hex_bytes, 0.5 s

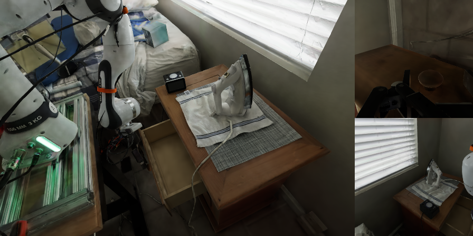R -264 737 389, 36 73 -58, -27 68 68, 74. Camera 832, -11 73 67, 99 15 0

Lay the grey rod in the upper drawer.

73879F2F25B5AB380D27D
